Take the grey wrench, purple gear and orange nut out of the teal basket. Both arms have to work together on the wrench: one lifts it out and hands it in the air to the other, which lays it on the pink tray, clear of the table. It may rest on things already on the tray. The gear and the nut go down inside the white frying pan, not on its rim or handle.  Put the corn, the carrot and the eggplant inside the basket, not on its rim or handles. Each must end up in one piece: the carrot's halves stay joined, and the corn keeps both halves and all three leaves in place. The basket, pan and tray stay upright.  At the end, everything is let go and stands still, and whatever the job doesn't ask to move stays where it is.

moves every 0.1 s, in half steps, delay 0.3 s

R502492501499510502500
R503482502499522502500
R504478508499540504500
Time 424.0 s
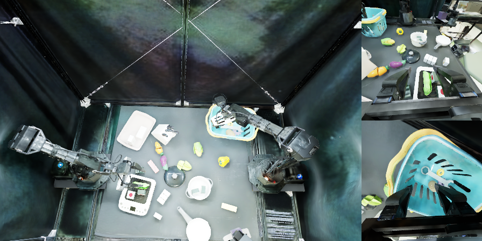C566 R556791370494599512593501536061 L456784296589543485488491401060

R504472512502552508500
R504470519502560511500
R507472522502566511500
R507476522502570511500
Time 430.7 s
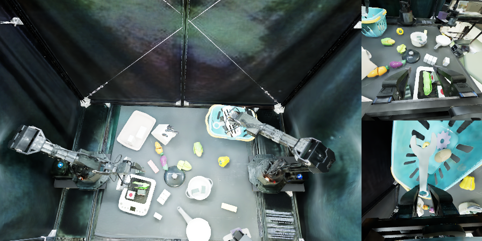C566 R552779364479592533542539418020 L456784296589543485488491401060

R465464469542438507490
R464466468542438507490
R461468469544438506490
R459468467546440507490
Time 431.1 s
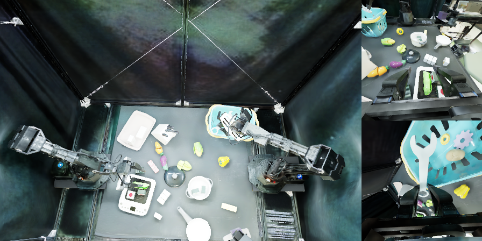C566 R548774358463584541565555447020 L456784296589543485488491401060

R458468466548440508490
R456466465549442507490
R455466467550444508490 L505478503499498497500
R452466465552444509490 L507458507501498496500
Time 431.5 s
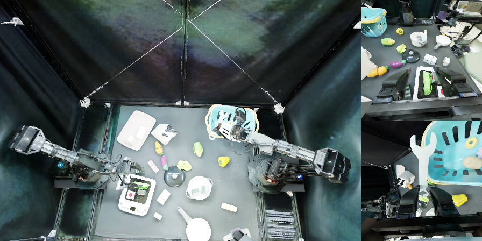C566 R540769350441569543575566496020 L456784296589543485488491401060

R449466465553446512490 L524428521501494484500
R448466462554446513490 L540404534501488474500
R447466461556448514490 L554390552503486463500
R444466462556450514490 L564382558504486459500
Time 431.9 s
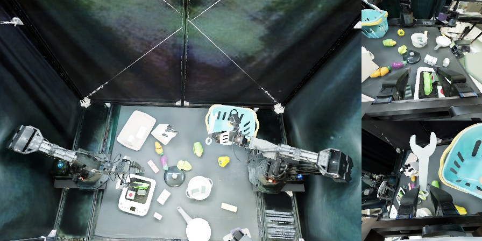C566 R534765344426556539568564536020 L456780298590542486489491401060

R442468461556452517490 L575380568508490457485
R439468458557454519490 L579384566509494458485
R436466456554458524490 L585394567511504466491
R434468455552458526490 L590400564511512473500
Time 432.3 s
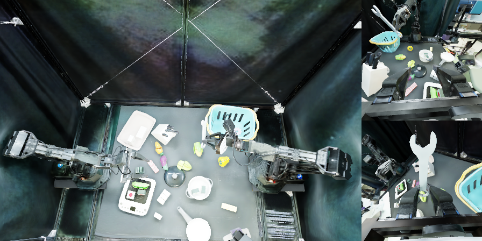C566 R525760337412538528544549575020 L465763307597523495496492400058

R433466452550462527490 L593418556513514485500
R433462452549466528490 L592432543514516493500
R437460457535476524490 L576452520511512498500
R445462467523486520490 L563468511508508498500
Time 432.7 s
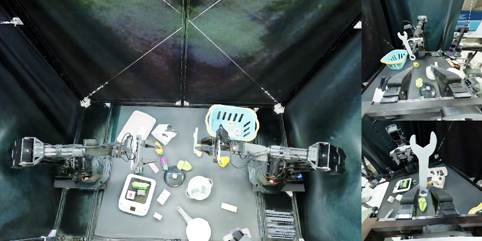C566 R513756327402518509513518598020 L481745321600504494494496400046

R464468485510494514490 L537478503
R479474498503500509490 L518482502
R489476509502502508490 L507482500
R492478509503502507490 L504482501
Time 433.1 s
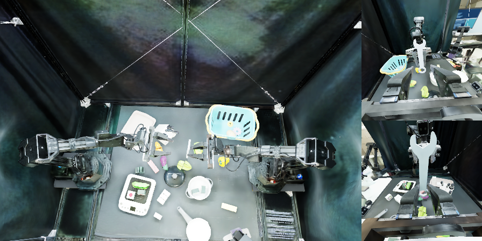C566 R505754319400508499499502600020 L492741323599506488488501401046

R492480509501502506490 L503480499
R492478509501502506490 L504482501
R493484510 L502486501
R497490508 L501490498
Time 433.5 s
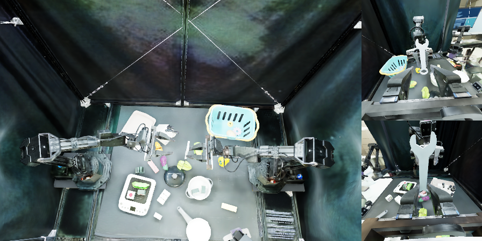C566 R504753319400507499499501600020 L492741323599506488487501401046

R499494504 L501496498
R499498504 L500496500
hold
L498496499
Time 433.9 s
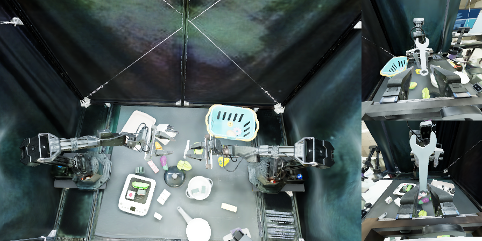C566 R504751319400505499499501600020 L493739323599505488488501401046

R501502503
hold
hold
hold
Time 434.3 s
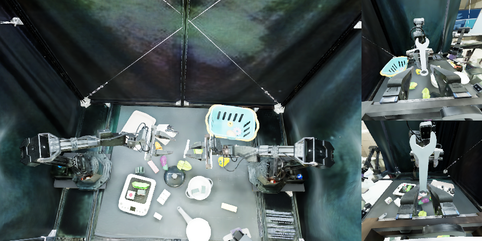C566 R504751320400505499499501600020 L493739324599504488488501401046

L522502493
L544506489
L560508483
L563512485
L557508488
L549506492
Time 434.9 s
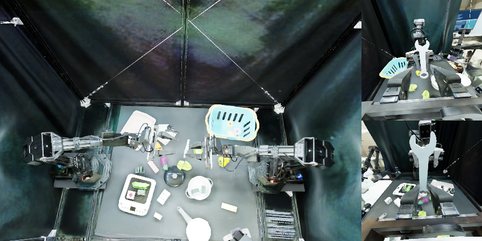C566 R504751320400505499499501600020 L497739323599504488488501401046

L529504496
L516506499
L507504497500500500460
L502504497502500501460
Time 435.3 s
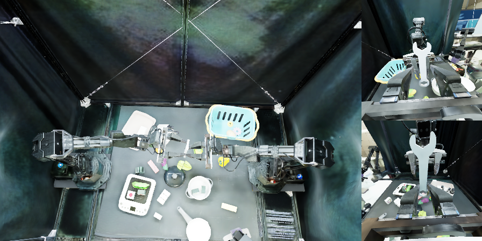C566 R504751320400505499499501600020 L507739321599504488488501401046

L502502497502500501468
L502504501502500501482
R501500496 L500502500503500499482
L502504501500500500482
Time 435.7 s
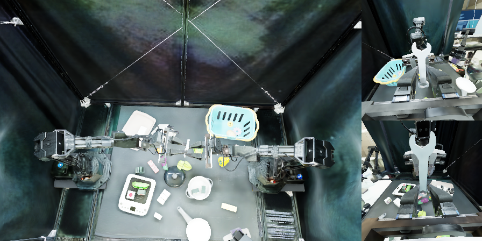C566 R504751320400505500500501600020 L507739321599504488488500401019

hold
hold
L501504498
hold
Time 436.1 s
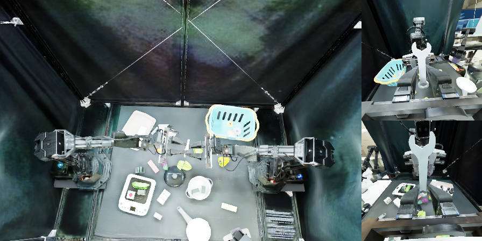C566 R504751320400505500500501600019 L507739321599504488488501401019

R499502497500500500521
R499500497499500502521
R501500496499500502517
R501504496
R499504497
R501504498
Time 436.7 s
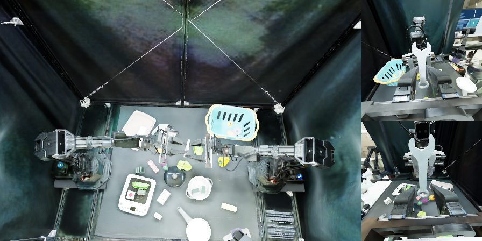C566 R504750321400505500500501600038 L507740321599504488488501401019

R501504498
R522502503502502497500 L479500505502498501490
R542504507505502493500 L459502511502496504490
R564514527516512480500 L432524536503480517490
R575526549527524468500 L413546564503464531490
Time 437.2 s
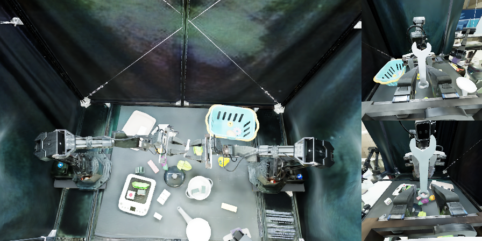C566 R504751320400505500500501600039 L507740321599504488488501401019

R587536567533530455500 L401564585502452543490
R595542574532530447500 L392572594501448549490
R600544580526530440500 L390580594497448554490
R603546583527528436500 L389582596494448559490
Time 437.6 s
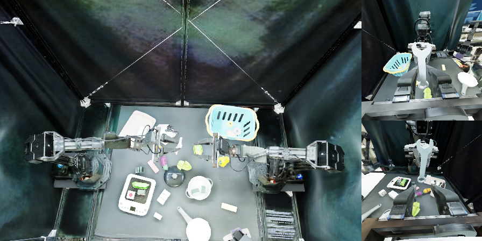C566 R516753325403520511508484598039 L495744328598518504504503400019

R606544582519526433500 L389584591488450560490
R603538583511524435500 L391584588482452558490
R606536582502524433521 L396580584479454556490
R607536580496524432521 L399576584474454555490
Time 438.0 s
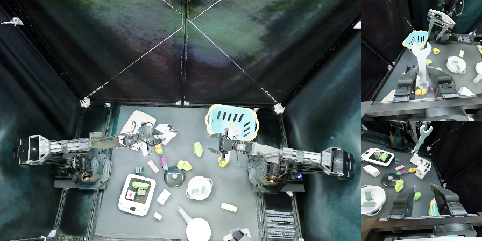C566 R531761336417547530513464592039 L478755341585545529529506405019

R608538579486522432512 L402580580469454552490
R612538581480520433500 L401582578465454551490
R615544581470520438500 L403580574463454547490
R616548579462520442500 L404582573460454545490
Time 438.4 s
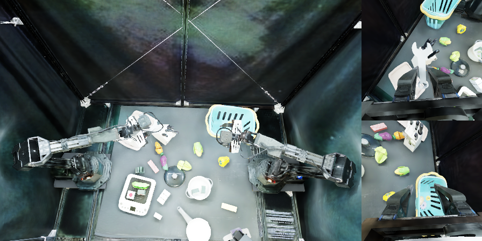C566 R550768350447575540506457590059 L460769355555574540552508415019

R609566572457520453500 L407586569454454539490
R599580565453518463500 L407588569452454535490
R574592548463512477500 L415588561455458527490
R554598534473510486500 L423588552458462522490
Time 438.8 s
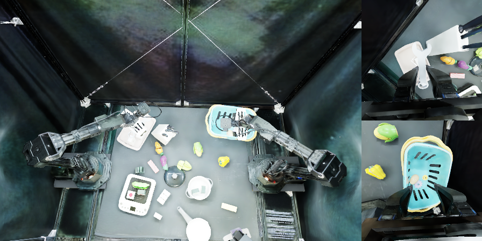C566 R571779365488596525501475597060 L442786369518594527573506432019

R528580519487506494500 L447574534471474514490
R517566507492504497500 L466560521482484509490
R510538500 L482534509491492503490
R511518498 L491514503
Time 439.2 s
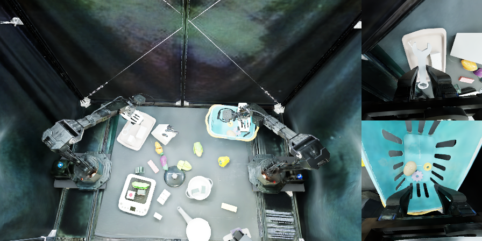C566 R581793372499600509504491600060 L431799378502600507585502447019

R511508495 L491504503
R511504498 L491502503
R511504495 L491502503
R511504495 L491502503
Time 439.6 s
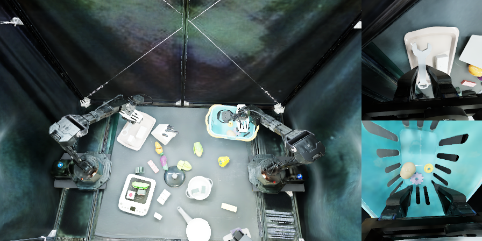C566 R581799373500600507504493600060 L429805379500600501587500450019

R509502497 L491500503
R504500498 L492500502
R503500499 L496500499
hold
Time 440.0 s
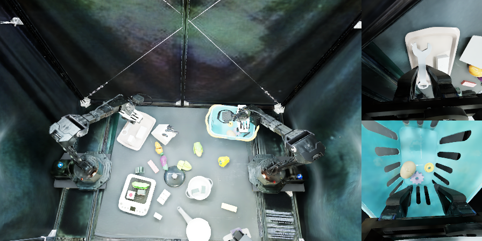C566 R582800373500600507505493600060 L428805379500600501587500451019

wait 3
R496514488492500504500 L502516494
R494530474483500510500 L502530489500502500490
R494548477484502509500 L502538489
R497554483491504506500 L501540491
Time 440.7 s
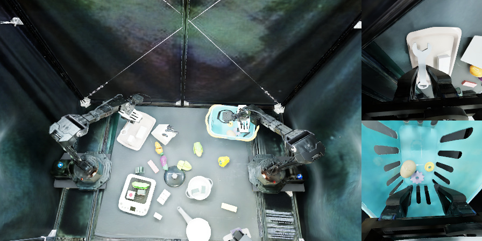C566 R582800372500600506505494600060 L428805379500600501587501451019

R497548493 L501534491
R499542497 L501530491
R500532500 L501520491
R499528497 L501512491
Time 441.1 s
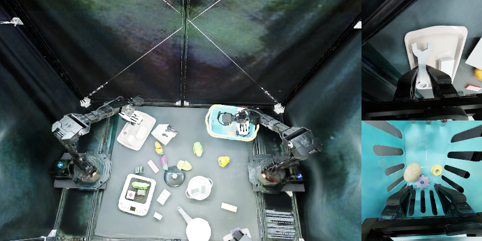C566 R582807369496600498506502600060 L428811379500600502587501451019

R498518499 L502506494499502502514
R499510497 L501506491499502502514
R499504497 L502504494499502502512
L502502497
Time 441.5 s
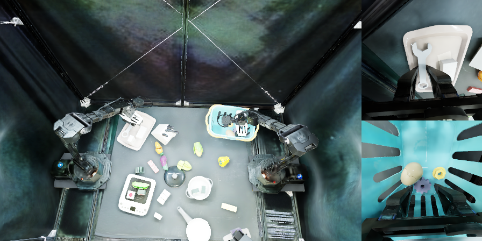C566 R581813369495600498506502600060 L428813379500600502587501451019

hold
hold
hold
R499502497497498501460
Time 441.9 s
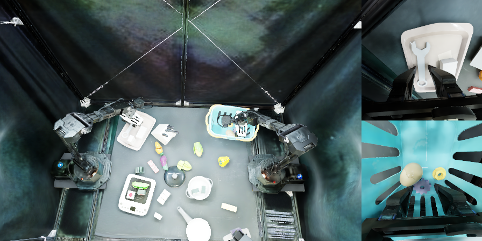C566 R581813369495600499506502600060 L428814378500600501587501450032

R499502497497498501460
R501502498498500499460
R500500500500500500460
R500500500500500500460
hold
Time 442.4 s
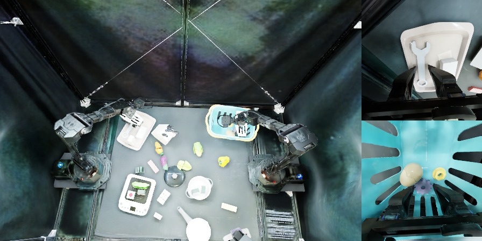C566 R581813369495600498506502600053 L428814378499600501587501450032

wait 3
R500486500 L500480500
R501472498 L500460500
R500460500 L502422504
R495448507 L504398505
R495432511 L505386506
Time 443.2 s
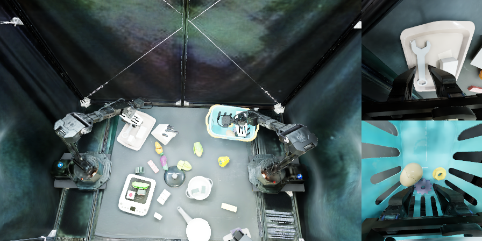C566 R582813368495600497505503600053 L427813378499600500587501450032

R494418513 L505388503
R487392501506500502490 L505408503
R482370488 L505430503
R467368456506494502490 L505458503
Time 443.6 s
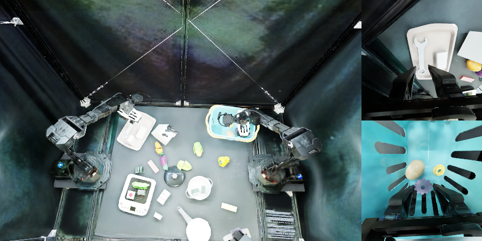C566 R582806367496600495505505600053 L427798378498600500587501450032

R456374429506490502490 L505474503
R444404401504484501490 L505486503
R437428387504478501490 L505488503
R432458376504472501490 L505488503
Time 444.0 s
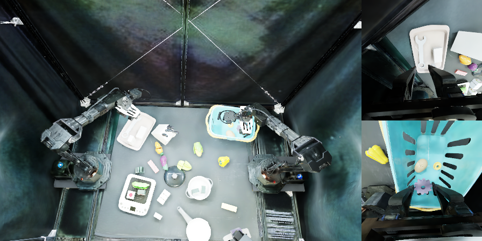C566 R579784359496600496504504600053 L427788378498600500587502450032

R434478370503468502490 L505490503
R436496367503464502490 L505490503
R437504365502464501490 L501494503
R436508367502466501490
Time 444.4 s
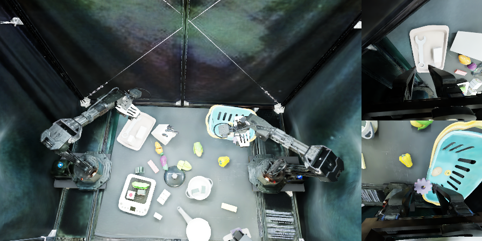C566 R569776340497600496491504600053 L427788378499600500587501450032

R437512365502468501490
R434512366502472504490
R427510366503476507490
R427512366501484506490
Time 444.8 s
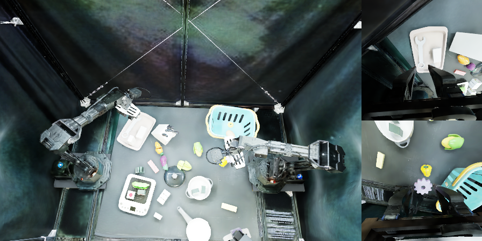C566 R559778316499600496471504596053 L428787378499600501587501450032

R424512363501490506490
R424514363500496507490
R425516362499498509490
R426518360499502509490
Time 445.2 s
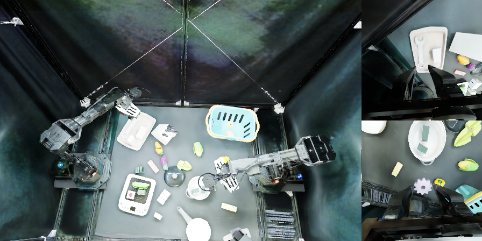C566 R548783289501600497459503591053 L428787378499600501587501450032

R426518360499506509490
R426526360497510508490
R428528361497512508490
R433536374497514508490
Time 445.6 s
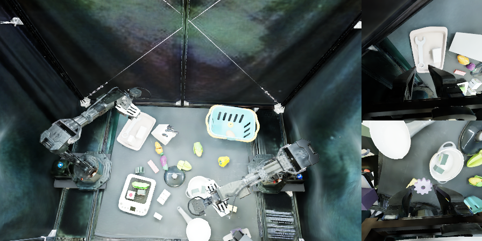C566 R537789266501600497461503592053 L428787378499600501587501450032

R440538386496514509490
R456534419496508509490
R466530447496506509490
R475508469496502509490
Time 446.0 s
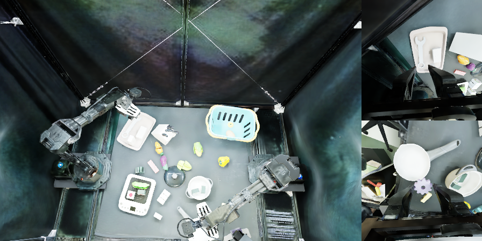C566 R527798245501600498470502595053 L428787378499600501587501450032

R480490479494502508490
R482478483494500508490
R483474486496500509490
R485474487496500509490
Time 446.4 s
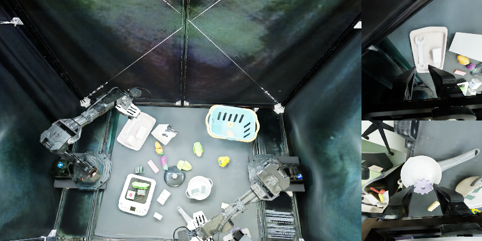C566 R525805240500600498472502596053 L428787378499600501587501450032

R486476488495500507490
R489478488495500507490
R491480492497500505490
R496484495
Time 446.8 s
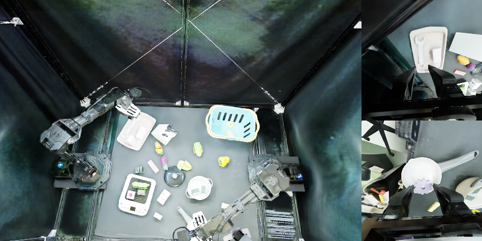C566 R524805240499600497472502596053 L428787378499600501587501450032

R499490497
R498492499
hold
hold
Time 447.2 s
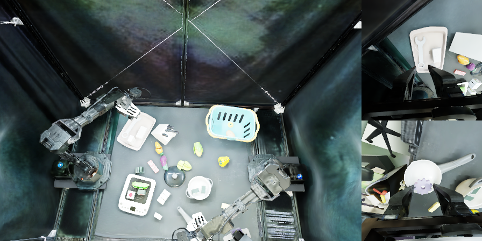C566 R523802238497600496472503596053 L428787378499600501587501450032

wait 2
R494520498
R483536493
R486554495
R493564500
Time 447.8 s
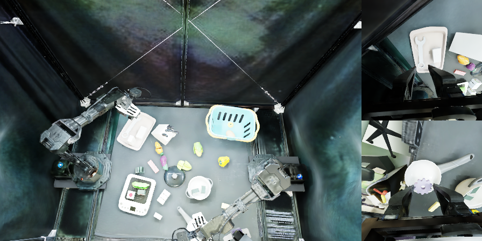C566 R523802238497600496472503596053 L428787378499600501587501450032

R498558503
R502552508
R507542512
R509532511
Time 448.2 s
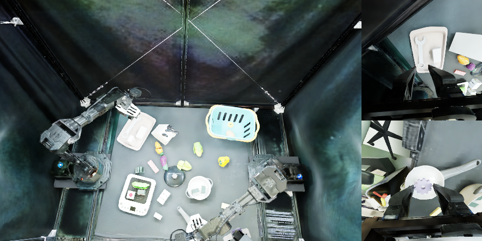C566 R520808236495600494472504596053 L428787378499600501587501450032

R509526511503500495514
R508524513503500495508
R509522511505500496506
R506516509
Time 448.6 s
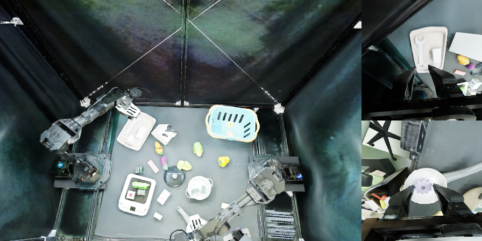C566 R520811236495600494472504596053 L428787378499600501587501450032

R503510507
R502506504
hold
hold
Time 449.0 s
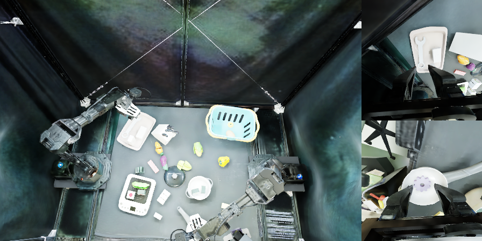C566 R521813237496600495472503596059 L428787378499600501587501450032

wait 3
R500480500
R498458499
R505428518499502502500
R506402533495506507500
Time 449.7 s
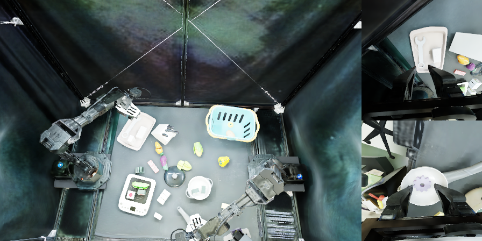C566 R522813237497600496472503596059 L428787378499600501587501450032

R516394572496514509500
R527398603498520511500
R533408622499526512500
R537414627499528512500
